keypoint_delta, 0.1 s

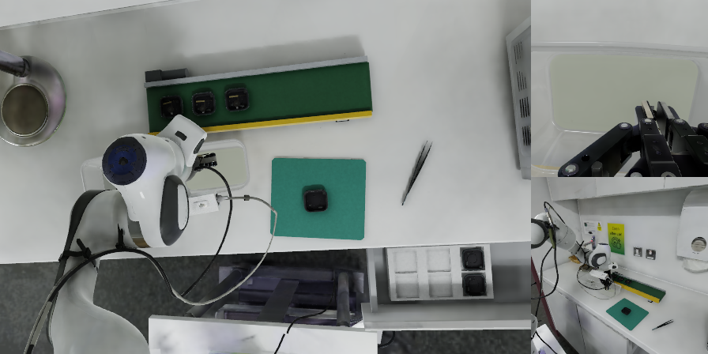R -303 902 15, 0 100 0, -98 0 -18, 12. Camera 917, -17 99 -1, 99 17 0

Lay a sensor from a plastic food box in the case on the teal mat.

R500482501489499498513499502
